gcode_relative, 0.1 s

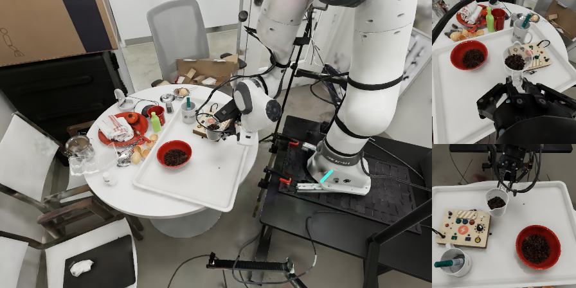R 437 -49 142, 57 -26 -78, -35 -93 6, 27. Camera 217 620 879, 23 -61 -75, -93 -36 0

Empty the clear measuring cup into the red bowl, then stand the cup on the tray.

G91 G1 X17.6 Y0.7 Z0.4 A-5.2 B-0.3 C4.2 S0.1
